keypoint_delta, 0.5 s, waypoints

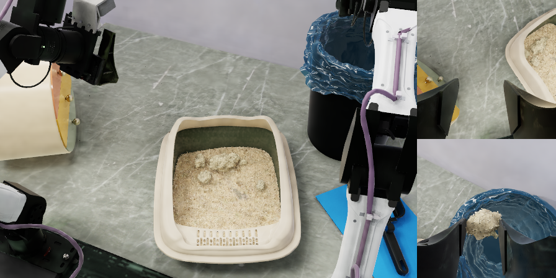R 272 546 882, -13 37 92, 99 2 13, 45. L -217 627 783, 49 59 64, 80 -1 -60, 60. Camera 903, -1 73 69, 100 2 0

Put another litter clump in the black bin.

R546581528532543480444541472 L501500500495501503502500497
